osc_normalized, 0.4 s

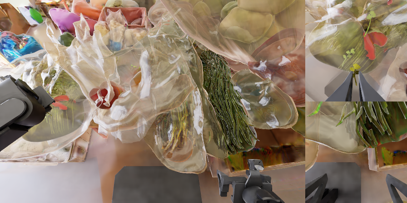R 236 -251 36, 61 0 -80, 0 -100 0, 99. L 425 400 142, 22 25 -94, 74 -68 0, 10. Base. Camera 219 26 566, 50 0 -87, 0 -100 0

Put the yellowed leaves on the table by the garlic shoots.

[0.006, 0.004, 0.002, 0.000, 0.000, 0.000, -0.99, -0.004, 0.009, 0.033, 0.008, -0.012, -0.011, 0.80, 0.000, 0.000, 0.000]
